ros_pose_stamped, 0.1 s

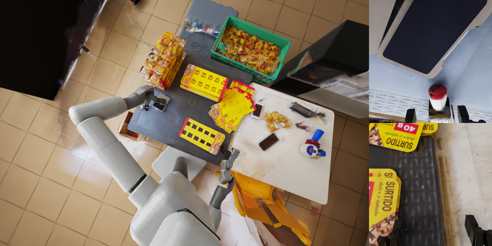R 407 -123 17, 71 22 -67, 34 -94 6, 72. L 219 556 45, -21 21 -96, -69 -73 -1, 49. Camera 252 190 983, 7 6 -100, 68 -74 0
right_pose: {position: {x: 0.4068, y: -0.1232, z: 0.0167}, orientation: {x: -0.897, y: -0.168, z: -0.407, w: 0.045}}
right_gripper: {position: 0.0724}
left_pose: {position: {x: 0.2185, y: 0.5564, z: 0.0446}, orientation: {x: -0.919, y: 0.365, z: 0.137, w: 0.058}}
left_gripper: {position: 0.0488}

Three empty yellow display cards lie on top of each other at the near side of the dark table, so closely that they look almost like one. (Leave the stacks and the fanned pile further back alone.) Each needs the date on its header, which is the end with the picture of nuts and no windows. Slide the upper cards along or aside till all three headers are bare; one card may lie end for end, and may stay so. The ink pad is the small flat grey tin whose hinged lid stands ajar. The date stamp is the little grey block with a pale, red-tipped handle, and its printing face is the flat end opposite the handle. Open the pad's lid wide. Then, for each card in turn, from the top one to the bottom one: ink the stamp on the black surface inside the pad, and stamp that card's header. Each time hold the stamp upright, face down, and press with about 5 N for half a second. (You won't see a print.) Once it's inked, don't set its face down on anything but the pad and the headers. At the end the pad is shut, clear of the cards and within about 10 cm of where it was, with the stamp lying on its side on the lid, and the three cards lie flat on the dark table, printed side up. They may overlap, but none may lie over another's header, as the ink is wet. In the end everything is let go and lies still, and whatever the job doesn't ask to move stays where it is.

right_pose: {position: {x: 0.4060, y: -0.1211, z: 0.0184}, orientation: {x: -0.897, y: -0.168, z: -0.407, w: 0.047}}
left_pose: {position: {x: 0.2174, y: 0.5558, z: 0.0445}, orientation: {x: -0.918, y: 0.365, z: 0.144, w: 0.056}}
left_gripper: {position: 0.0474}
